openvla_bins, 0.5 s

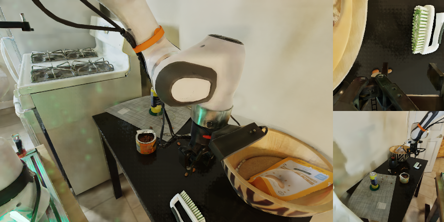R 92 162 476, -5 86 51, -86 23 -46, 61. Camera 515, 4 -85 -53

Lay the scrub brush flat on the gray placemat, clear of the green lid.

124 147 112 128 128 128 179
